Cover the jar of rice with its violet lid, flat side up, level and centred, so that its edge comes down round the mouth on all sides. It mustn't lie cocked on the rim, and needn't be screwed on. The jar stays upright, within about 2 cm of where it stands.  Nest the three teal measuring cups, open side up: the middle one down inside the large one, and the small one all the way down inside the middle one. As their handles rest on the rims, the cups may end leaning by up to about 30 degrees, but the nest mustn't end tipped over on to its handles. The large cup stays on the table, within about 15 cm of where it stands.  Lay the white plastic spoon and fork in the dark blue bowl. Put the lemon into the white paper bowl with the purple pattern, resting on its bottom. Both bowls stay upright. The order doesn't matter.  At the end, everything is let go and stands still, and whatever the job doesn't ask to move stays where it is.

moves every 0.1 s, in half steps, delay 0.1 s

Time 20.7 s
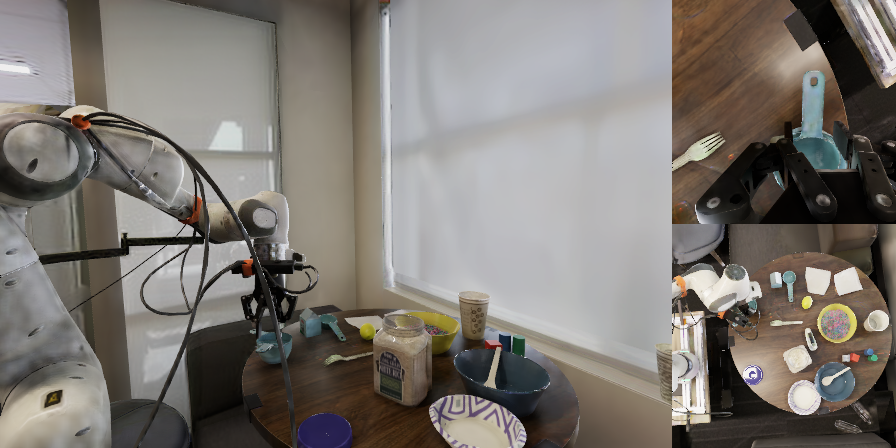C504 R460583440500598480400502510046e395489357

R578458643529456507500
R599488655535448509500
R620518651537446514500
R631538644539444517500
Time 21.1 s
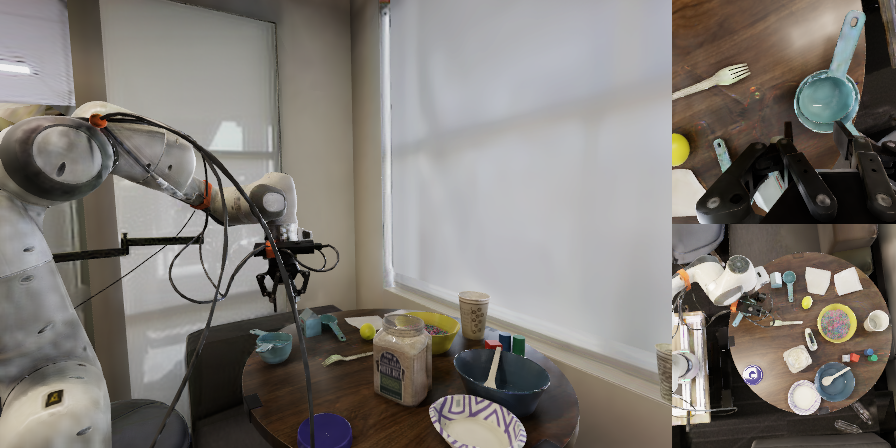C504 R470574458504600496401503487046e401489362

R643554631534450517500
R651566621530456518500
R640576598520468514500
R629582583515478512500
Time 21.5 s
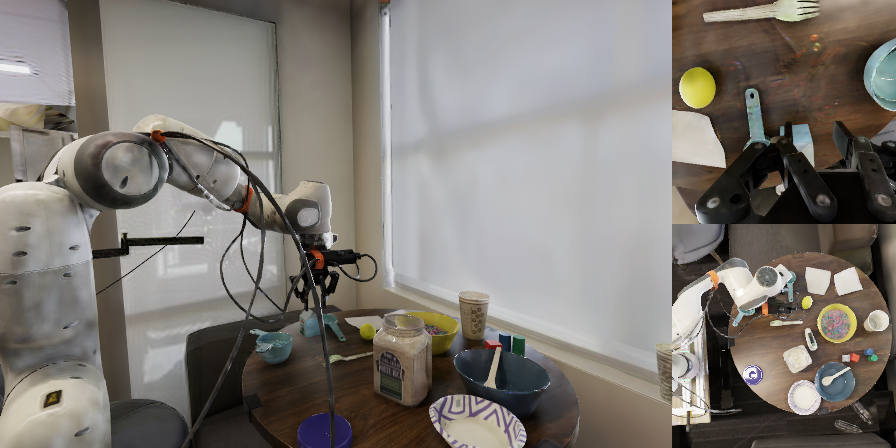C504 R488579473497599513407502464046e416491372

R594574563507486509500
R565560548506492507500
R538538536504496506500
R520520527
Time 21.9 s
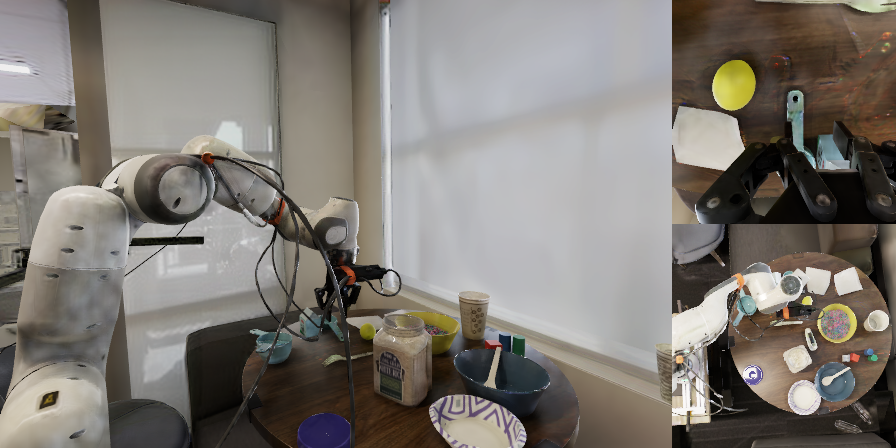C504 R501589479493598517410501457046e429497380

R512510519
R509508516
R508510514
R508512514
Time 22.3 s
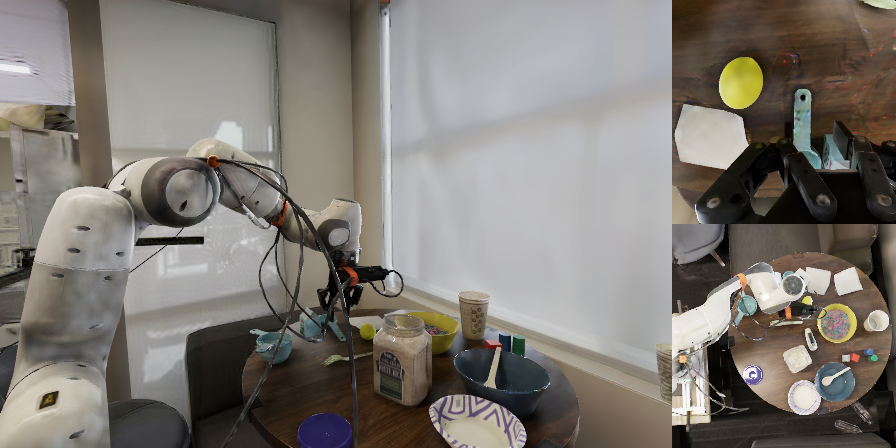C504 R502589481493598518410501457046e430498381

R507514511
R505512508
R504508506
hold
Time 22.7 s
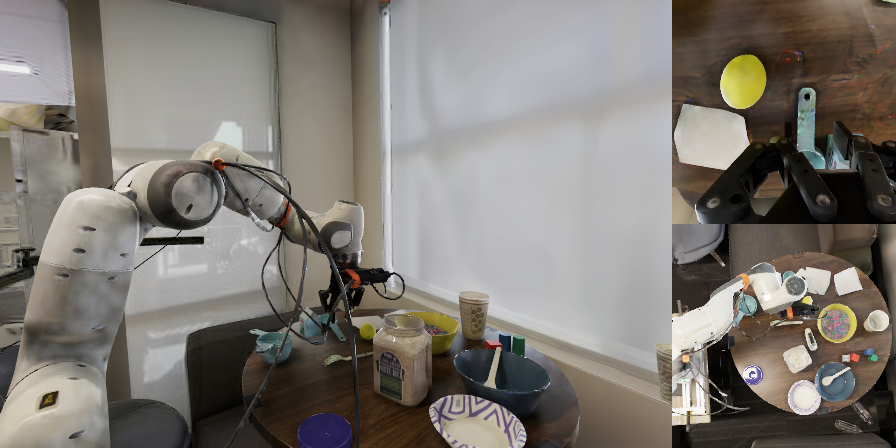C504 R503591482491598518410500457046e432499382

hold
R496494499
R495496496
R494498493
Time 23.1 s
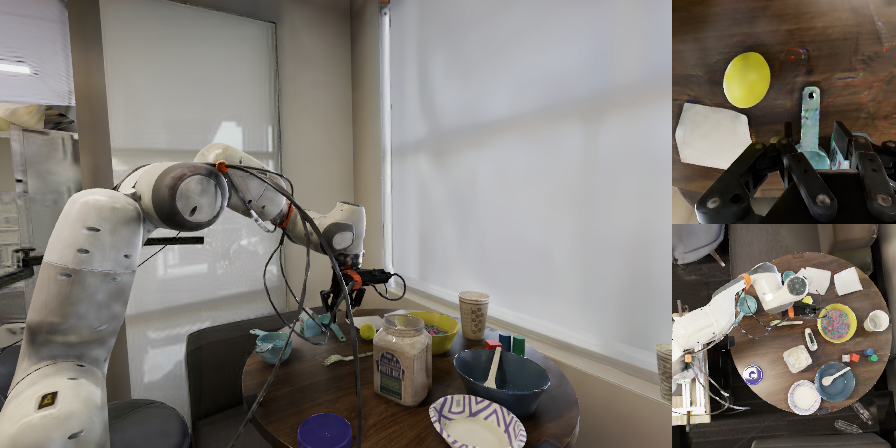C504 R504591483491598519410500457046e433499383

R496498494
R496498494
R498498495
R498498495
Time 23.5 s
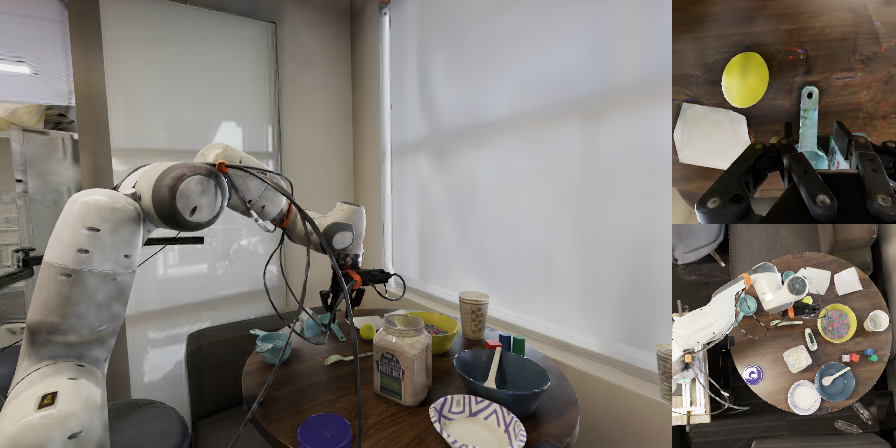C504 R503591483491598518410499456046e433499383

R498498495
R498496495
R497496497
R497498497
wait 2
R499502497
R499502497
R498510499
R499518502
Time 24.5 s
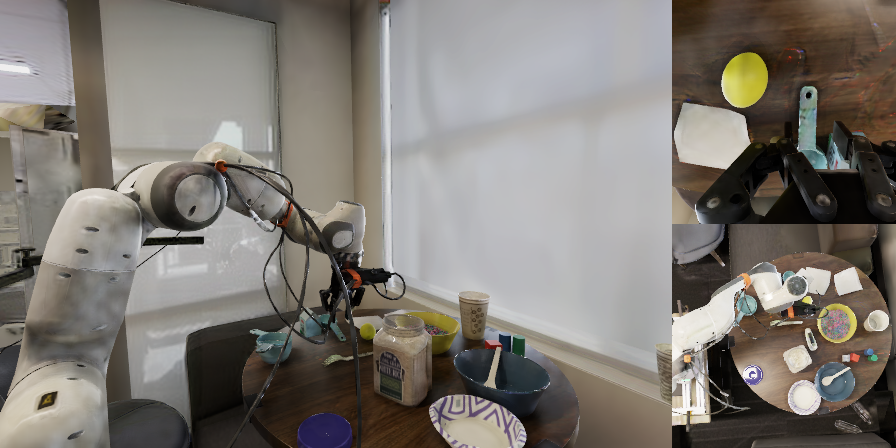C504 R503591483490598518410499456046e432499382

R499538508
R501552515
R503562520
R505568526
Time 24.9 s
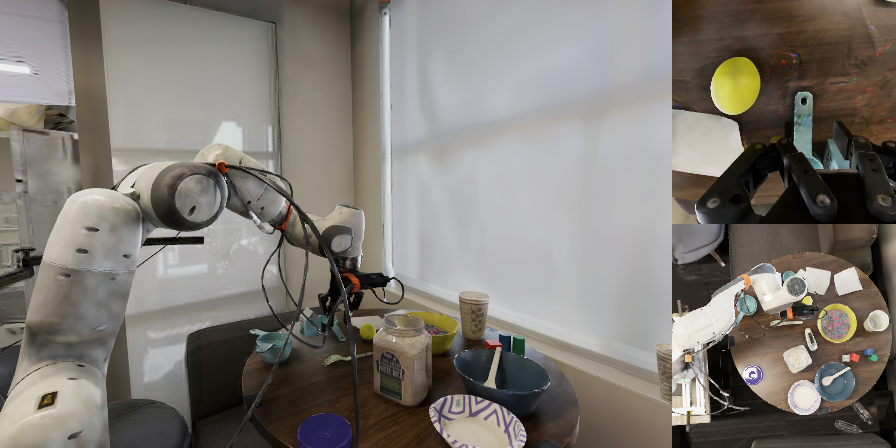C504 R502595482489598517410498456046e433499383

R507560526
R510548525
R510532523502500494460
R511520521502500494460
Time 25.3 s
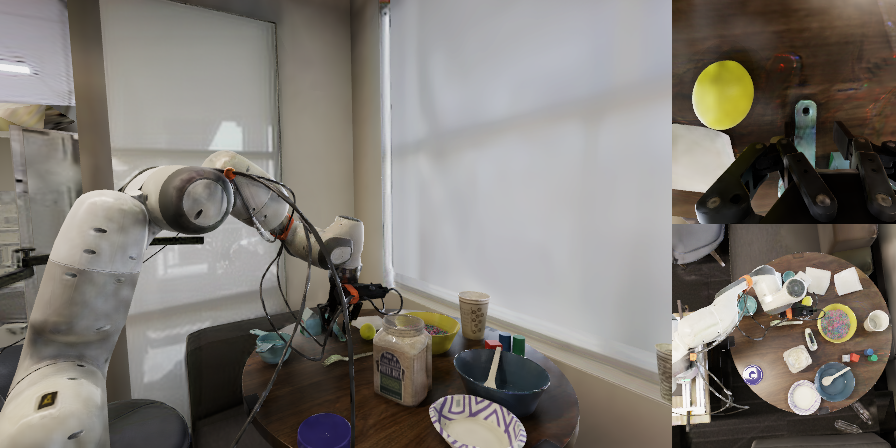C504 R501602482489598517410497456044e434500384

R512514519502500494460
R512512519502500494466
R513512518502502494475
R513512518501502496479
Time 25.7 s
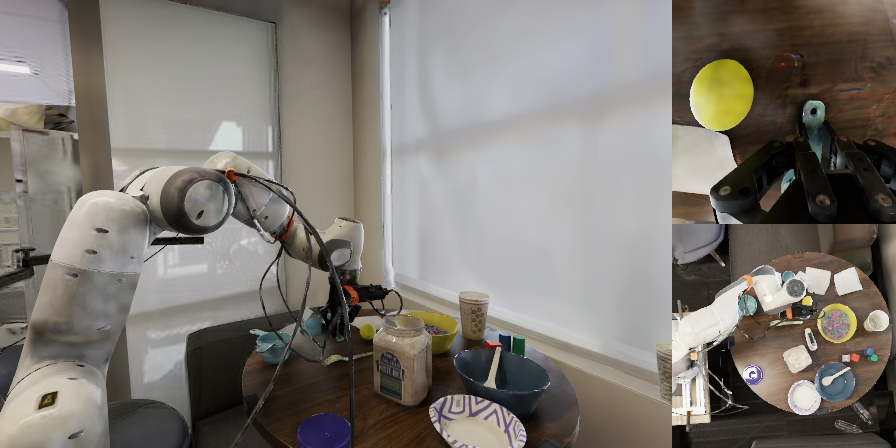C504 R501602483489598517410498456021e435501384

R511494515500500496479
R511474511499500497479
R524432505
R537392499
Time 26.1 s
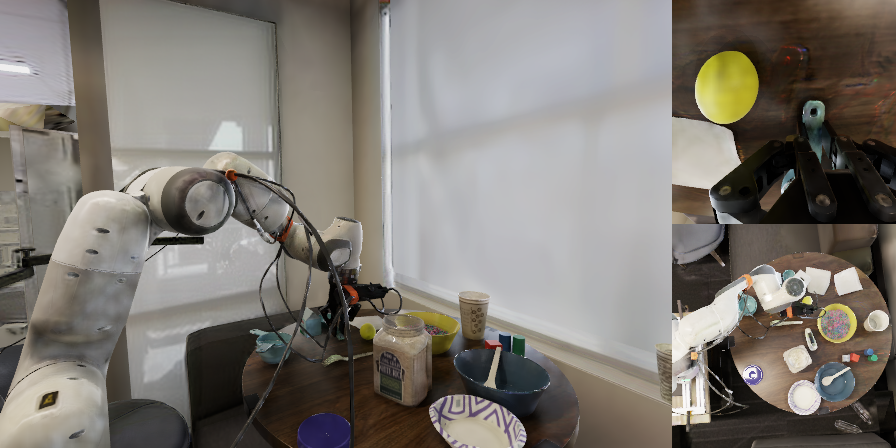C504 R502601485491598519410500456020e434501385

R543360467494500500490
R544340435492500499490
R525350390485494494490
R505368358478488491490
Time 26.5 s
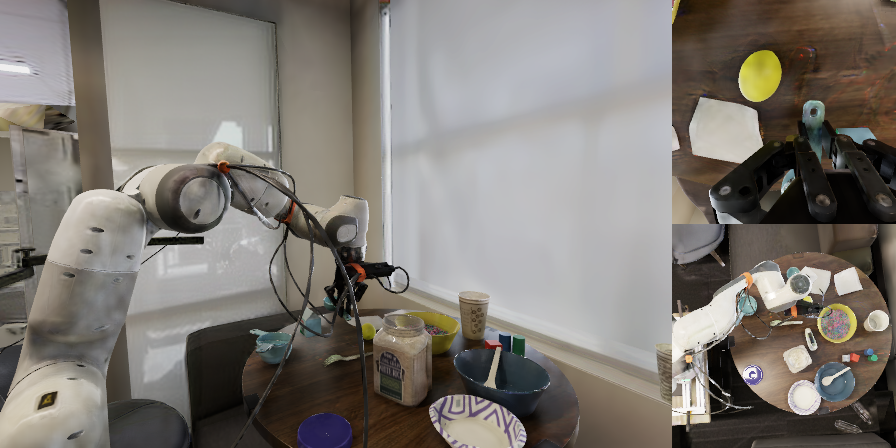C504 R507584482492598518410501456020e433499382

R466406337467480485490
R438438327462476481490
R400476329460472476490
R375500333458470475490
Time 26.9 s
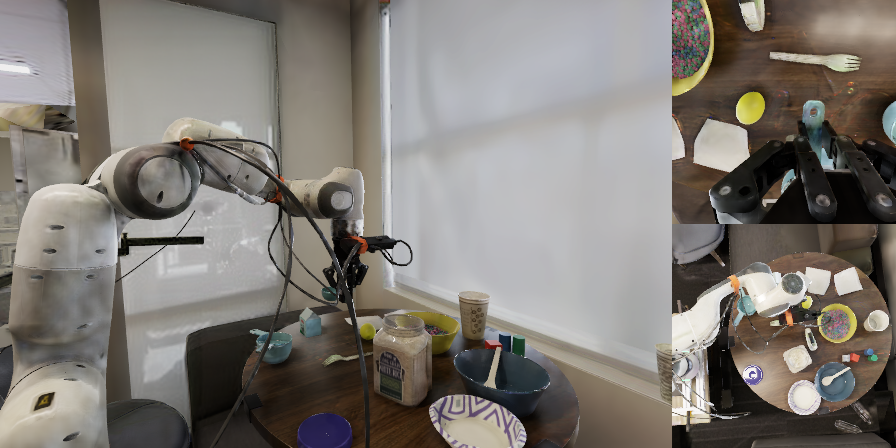C504 R506570463499600503414501449020e423494374

R350520353462472475490
R338530370466476476490
R352540399477482481490
R375546423485490484490
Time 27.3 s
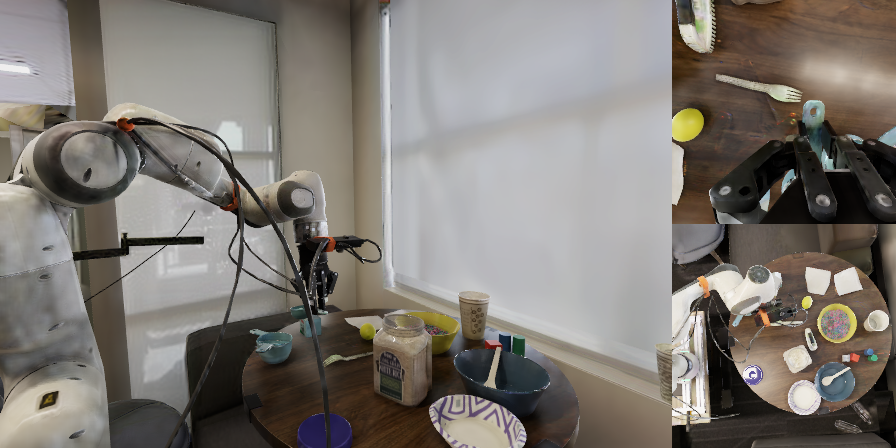C504 R486573446509598485422498437020e406489364

R419552448494496487490
R455556466497500490490
R483554477500504494490
R497550486500504494490
